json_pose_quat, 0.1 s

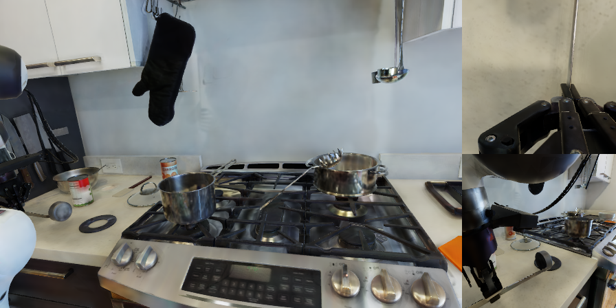R 220 547 58, 12 -16 -98, -97 -23 -8, 3. Camera -10 -569 426, 76 60 -25, 60 -79 -9
{"arm": {"position": [0.220, 0.547, 0.058], "rotation": [0.026, 0.777, -0.621, 0.099], "gripper": 0.003}}

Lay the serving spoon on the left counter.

{"arm": {"position": [0.229, 0.555, 0.040], "rotation": [0.026, 0.769, -0.630, 0.103], "gripper": 0.000}}
